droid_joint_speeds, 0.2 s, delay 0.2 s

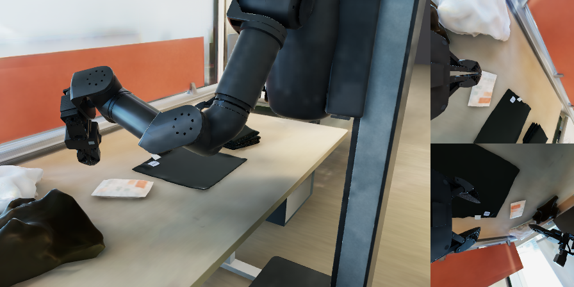R joints 9 -29 26 -125 52 8 43, 407 -32 140, 59 57 -57, 65 8 75, 72. L joints -12 33 2 -100 -20 49 -73, 504 332 124, 41 -43 -80, -73 -69 -1, 0. Camera -327 952 544, 51 -79 -35, -84 -55 0

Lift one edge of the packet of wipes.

[-0.11, 0.05, 0.13, 0.11, 0.10, -0.06, -0.03, 0.21, -0.08, -0.01, -0.08, 0.11, -0.01, -0.02, 0.00, 1.00]
